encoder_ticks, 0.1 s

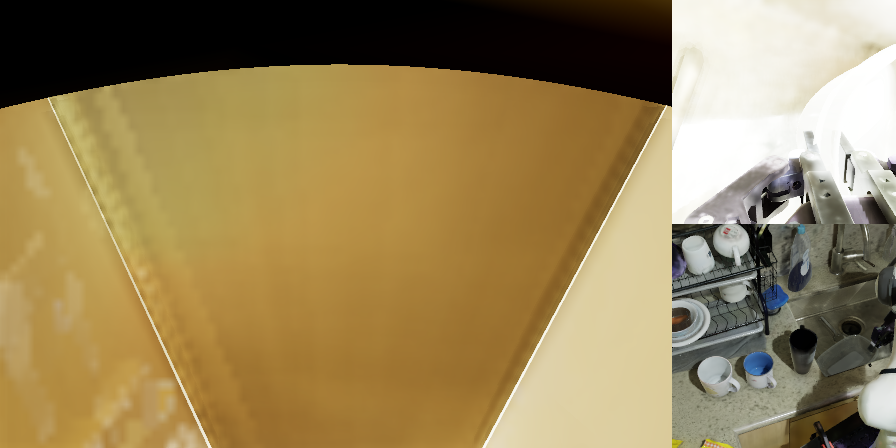R joints -42 64 -12 -84 37 105 -67, 386 -335 52, -3 69 -72, 16 71 68, 17. Camera 531 805 1510, -12 -76 -64, -99 15 0
1571,2775,1916,1087,2467,3240,1291,17

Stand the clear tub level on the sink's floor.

1551,2813,1931,1130,2482,3242,1272,0
